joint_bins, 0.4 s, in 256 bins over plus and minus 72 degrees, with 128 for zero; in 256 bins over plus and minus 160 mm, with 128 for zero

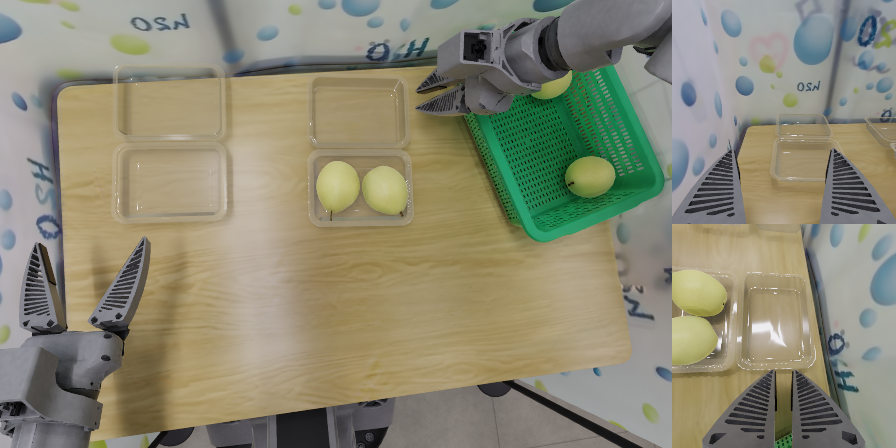R joints 70 -55 -145 -97 48 -16 40, 560 -237 92, 17 30 -94, 98 -8 16, 20. L joints 128 -3 -8 -163 -5 18 -6, 339 256 157, 92 -1 -39, -1 -100 0, 119. Base. Camera 290 -6 712, 11 -11 -99, -7 -99 10

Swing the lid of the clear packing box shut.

123 128 130 134 125 135 130 1 128 128 128 128 128 128 128 253 128 128 128
